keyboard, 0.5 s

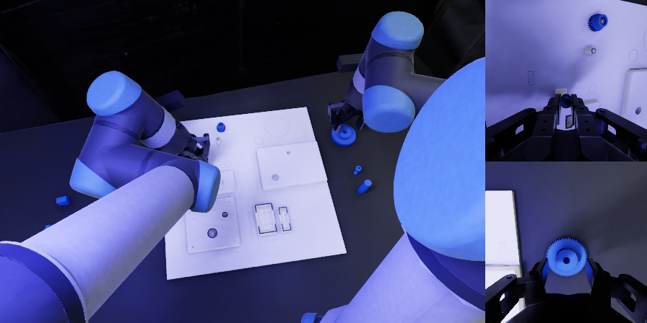R 264 695 445, 0 100 0, 99 0 14, 47. L -93 698 348, 38 92 5, 91 -38 14, 13. Camera 748, 1 90 44, 100 -1 0

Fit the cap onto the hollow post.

R> f14 L> d4 f3 j2 x13
